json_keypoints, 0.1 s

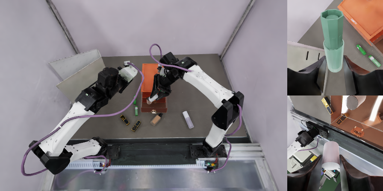R 240 -4 240, -3 57 -82, -3 -82 -57, 29. L 293 152 331, 84 -32 -44, -52 -72 -46, 30. Camera -155 30 924, 51 3 -86, -1 -100 -4
{"right": {"points": [244.1, -72.9, 338.6, 240.9, 15.9, 254.2, 239.6, -24.7, 226.0]}, "left": {"points": [192.8, 190.8, 384.1, 280.3, 134.2, 319.6, 306.3, 170.1, 342.6]}}

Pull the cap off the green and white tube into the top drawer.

{"right": {"points": [241.2, -46.0, 329.2, 247.4, 14.5, 225.3, 247.4, -3.6, 216.7]}, "left": {"points": [236.3, 185.9, 406.5, 320.0, 113.2, 359.5, 333.1, 126.7, 366.3]}}
